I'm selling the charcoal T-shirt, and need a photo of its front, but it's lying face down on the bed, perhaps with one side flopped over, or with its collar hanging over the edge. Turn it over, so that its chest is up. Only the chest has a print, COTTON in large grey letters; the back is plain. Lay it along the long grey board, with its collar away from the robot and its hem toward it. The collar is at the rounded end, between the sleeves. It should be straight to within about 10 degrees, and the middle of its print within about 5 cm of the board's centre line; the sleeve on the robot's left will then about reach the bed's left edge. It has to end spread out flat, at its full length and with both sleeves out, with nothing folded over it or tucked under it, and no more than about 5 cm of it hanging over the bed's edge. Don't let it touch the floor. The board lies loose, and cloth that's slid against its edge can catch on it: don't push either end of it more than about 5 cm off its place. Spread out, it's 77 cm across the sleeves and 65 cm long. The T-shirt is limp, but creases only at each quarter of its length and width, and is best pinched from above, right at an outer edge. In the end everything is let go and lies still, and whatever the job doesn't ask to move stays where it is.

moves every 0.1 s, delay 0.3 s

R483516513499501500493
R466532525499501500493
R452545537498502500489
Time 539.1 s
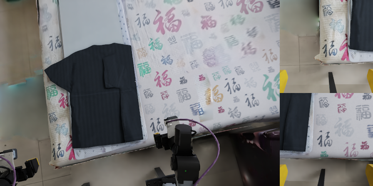C578 R532718248489588546598500522093 L374720216493589544598499519093

R451548545499506500493
R453545551502509500489
R453543551504510500493
R452542550504510501489
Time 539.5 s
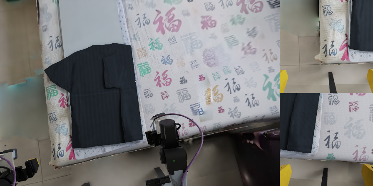C578 R520729252488591540596501527082 L374720216493589544598499519093

R451542550504509501493
R451544549503509501489
R450543549503508501493
R448538550505508501489
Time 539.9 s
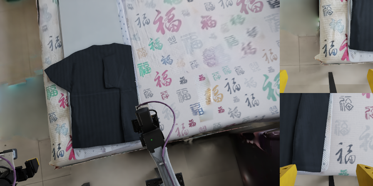C578 R505743263490592538597500525070 L374720216493589544598499519093

R446533552506507502493
R446534551505507502489
R446537550504507502493
R465524534503506501500
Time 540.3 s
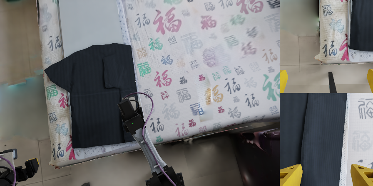C578 R487763277494593535598499521054 L374720216493589544598499519093

R482511518503505501500
R496497507503504500500
R499491507504504500500
R499491507503503500500
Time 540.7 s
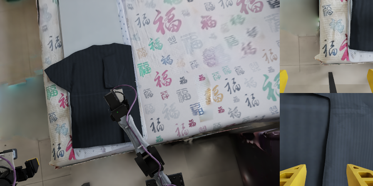C578 R472776288494593536598500518046 L374720216493589544598499519093

R498491507503503501500
R498493505503502500500
hold
hold
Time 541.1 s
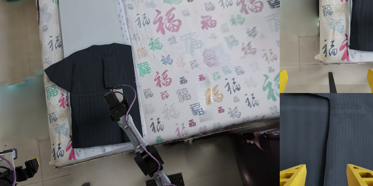C578 R472776289495593537599499516046 L374720216493589544598499519093

R499502499
R499502499
R500502499
hold
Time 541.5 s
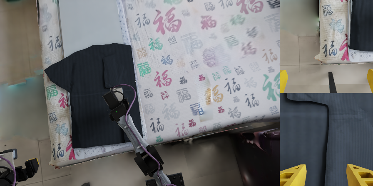C578 R472774291495592539599499514046 L374720216493589544598499519093

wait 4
R500517503
R500532507499501500500
R500542508
R502549507498502499500
R503543504
R503533505
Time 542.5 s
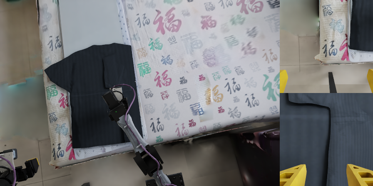C578 R471775292494591541599500514046 L374720216493589544598499519093

R503520504
R504513504
R504509502
R505509500
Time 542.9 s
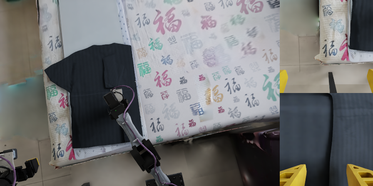C578 R470788293496592539599499514046 L374720216493589544598499519093

R506510499
R506510498
R505509498
R503507499
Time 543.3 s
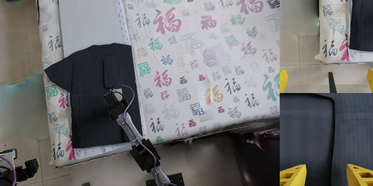C578 R469789294495591540599500514046 L374720216493589544598499519093

R503504500
R502501501
R502501500
R502500500
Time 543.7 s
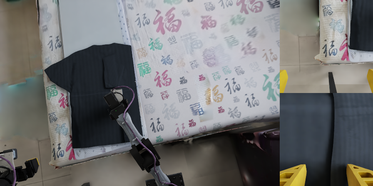C578 R470791293495592539599499513046 L374720216493589544598499519093

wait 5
R501504499
R502507499
R502511499
R502513500
R503511499
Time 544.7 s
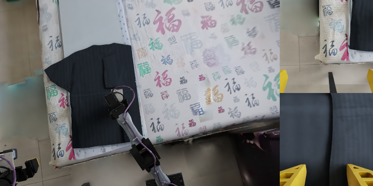C578 R470791293495592540599499513046 L374720216493589544598499519093

R503510499
R502510499
R502509498
R502510498
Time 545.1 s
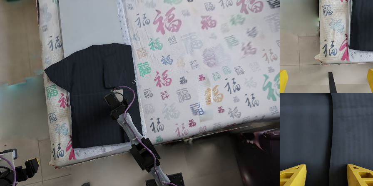C578 R470792293495591540599500513046 L374720216493589544598499519093

R502510498
R502509498
R502509498
R502509498
R502509498
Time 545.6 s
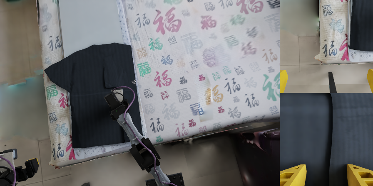C578 R470792294495591541599499513046 L374720216493589544598499519093

R502509497
R502509498
R502509497
R502505498
R502502499
R502502499497500500460
R502502499497500500460
R497502496497499501476
R497506492495498500492
R497505492495498500492
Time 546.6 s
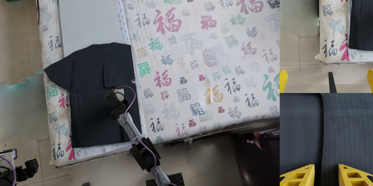C578 R472791295497590543599498511017 L374720216493589544598499519093

R497505492496498500492
R497503494497498500492
R497503494497498500492
R498503495497499500492
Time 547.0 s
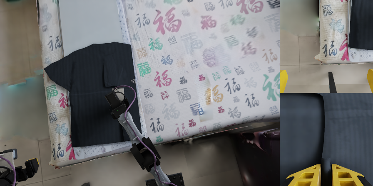C578 R472792296496590543599499511009 L374720216493589544598499519093

R499503495497499500492
R499502495
R500502496
R500502496
R500502496
R500502496
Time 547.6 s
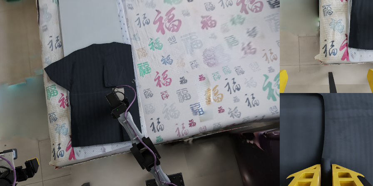C578 R472792296496591542599499511009 L374720216493589544598499519093

R500502497
R500502497
R500502497
R500502497
R501502497
R500502498
R501502498
R501502498
R501502498
R501502498
R500502498
R501502498
R501502498
R502490499
R503479500
R508464500
R513450503
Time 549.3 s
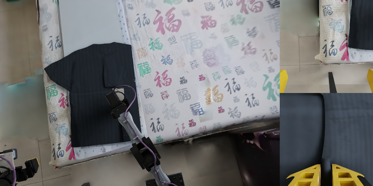C578 R472792295496591541599500511009 L374720216493589544598499519093

R524438509504500501492
R531426513507500502492
R543421519510500503492
R549416525513501503492
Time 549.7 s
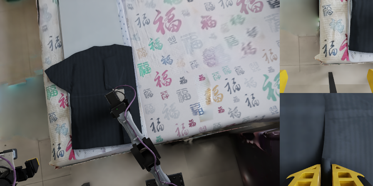C578 R473790291498594533599498512009 L374720216493589544598499519093

R550419530517501504492
R549426532519501504492
R532434531520500503492
R517442527520499502492
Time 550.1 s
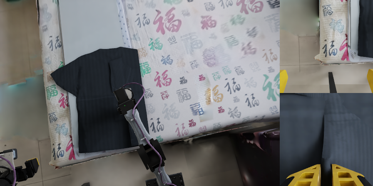C578 R486784289499597523599498513009 L374720216493589544598499519093

R506448525520499502492
R501449525520500502492
R501448526520500502492
R501447527521500502492
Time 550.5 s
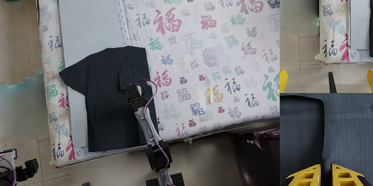C578 R496779292498597523599499511009 L374720216493589544598499519093

R500449526520500503492
R500454524518500503492
R499464521516500503492
R497477518512500502492
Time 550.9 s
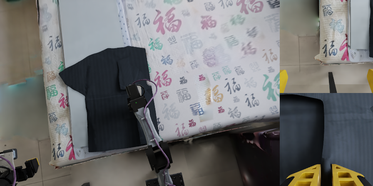C578 R496777292498597525599499512009 L374720216493589544598499519093

R497489514508501502492
R498497510504501501492
R499499507
R499500505
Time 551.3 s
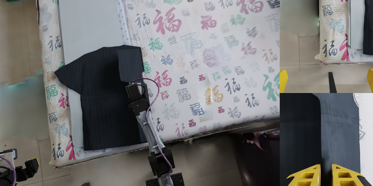C578 R496767295496593536599500513009 L374720216493589544598499519093

R499500504
R500501503
R500503502
R500504501
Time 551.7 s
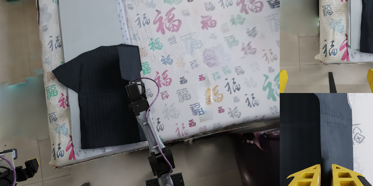C578 R496766296495592538599500513009 L374720216493589544598499519093

R500504500
R501505500
R500506499
R500505500
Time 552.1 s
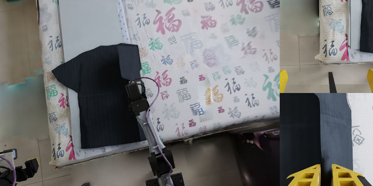C578 R495765297495592539599500513009 L374720216493589544598499519093

R500505500
R506502500498500507492
R512498501498500514492
R520496501497500524492
R524493499496499531492
R523491495496497537492
R520486492497496542492
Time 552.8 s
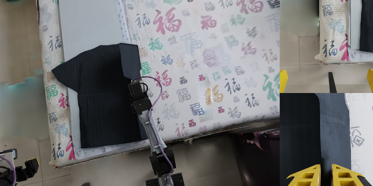C578 R498765299490592539599506511009 L374720216493589544598499519093

R517488488497494544492
R513488487497493546492
R510493487498492547492
R509501489498492548492
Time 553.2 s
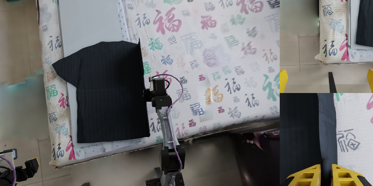C578 R512767303464586537593537504009 L374720216493589544598499519093

R508513490496491547492
R508519489496492547492
R505514489497492543492
R502503491500493541492
